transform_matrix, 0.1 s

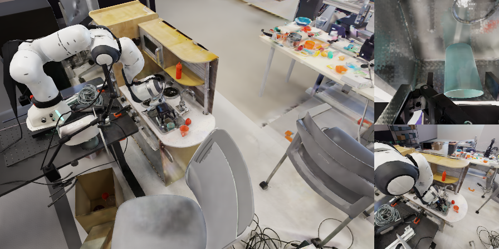R 566 -220 -21, 3 -67 -74, 100 5 -1, 73. Camera 96 -1190 1118, 36 59 -72, 85 -53 0
matrix: -0.044 0.999 0.030 0.566 0.742 0.053 -0.668 -0.220 -0.669 -0.007 -0.744 -0.021; gripper: 0.073

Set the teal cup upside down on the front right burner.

matrix: -0.039 0.999 0.032 0.568 0.741 0.051 -0.670 -0.219 -0.671 -0.002 -0.742 -0.019
